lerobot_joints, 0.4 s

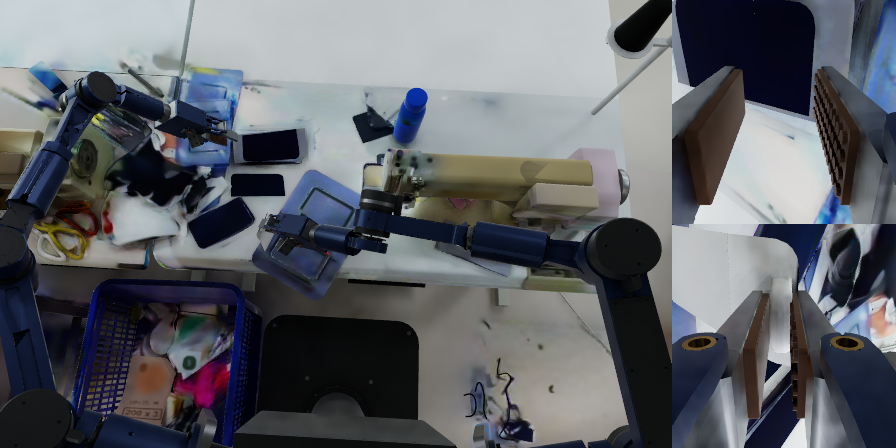R joints 4 84 -70 83 31 -71, 411 185 137, 26 66 -71, 26 66 71, 8. L joints 17 52 -32 33 -68 1, 643 314 86, 10 -57 -82, -13 81 -57, 29. Camera 144 20 1174, 26 1 -97, 5 -100 0
{"right_j1.pos": 3.5, "right_j2.pos": 84.4, "right_j3.pos": -70.0, "right_j4.pos": 82.8, "right_j5.pos": 30.6, "right_j6.pos": -71.3, "right_grip.pos": 11, "left_j1.pos": 17.1, "left_j2.pos": 51.6, "left_j3.pos": -32.4, "left_j4.pos": 32.6, "left_j5.pos": -67.9, "left_j6.pos": 1.2, "left_grip.pos": 39}

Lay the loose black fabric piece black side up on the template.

{"right_j1.pos": 2.1, "right_j2.pos": 82.1, "right_j3.pos": -74.8, "right_j4.pos": 76.3, "right_j5.pos": 31.1, "right_j6.pos": -65.2, "right_grip.pos": 4, "left_j1.pos": 17.1, "left_j2.pos": 51.6, "left_j3.pos": -32.4, "left_j4.pos": 32.6, "left_j5.pos": -67.9, "left_j6.pos": 1.2, "left_grip.pos": 40}
